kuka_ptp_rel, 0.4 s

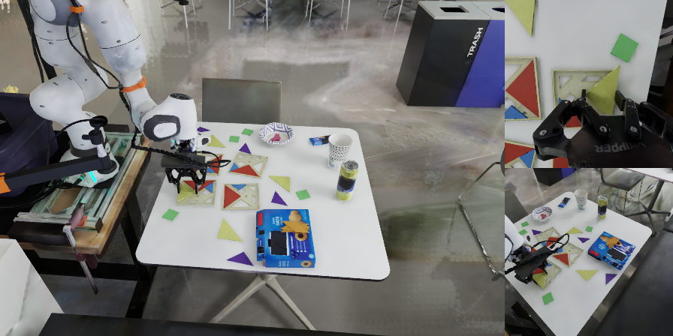R joints -24 9 8 -159 -53 164 -58, 349 -80 26, -1 -19 -98, -100 -7 2, 59. Camera 650 -979 920, -6 76 -65, 100 8 0

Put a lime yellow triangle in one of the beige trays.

PTP_REL {A1 0.61, A2 0.00, A3 -0.67, A4 -0.09, A5 -1.13, A6 0.37, A7 0.92}
GRIP(55.7)
